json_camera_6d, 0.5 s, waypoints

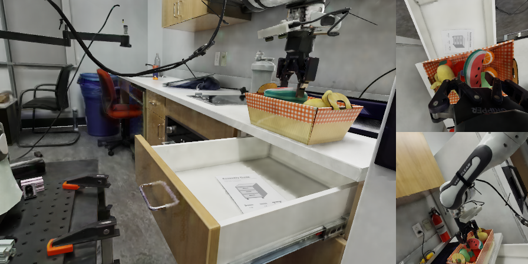R 266 -109 671, -7 96 26, -25 -27 93, 74. Camera 177, 6 -96 -28
{"arm": {"position": [0.266, -0.109, 0.671], "rotation": [-0.966, 0.001, -0.258, -0.249, -0.274, 0.929], "gripper": 0.074}}

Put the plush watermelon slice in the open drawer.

{"arm": {"position": [0.263, -0.094, 0.675], "rotation": [-0.967, 0.016, -0.254, -0.248, -0.284, 0.926], "gripper": 0.074}}
